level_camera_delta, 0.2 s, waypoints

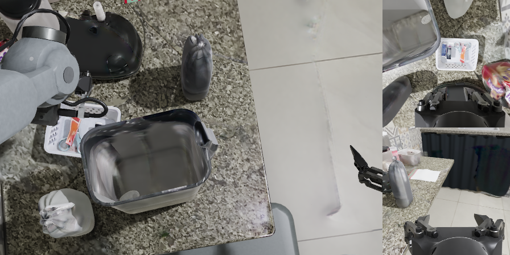R 331 1094 243, -33 54 77, 92 -2 40, 89. L -211 1065 327, -1 98 18, -100 -3 9, 36. Camera 1337, 0 97 23, 100 0 0

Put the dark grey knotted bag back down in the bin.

L530479509502496500535
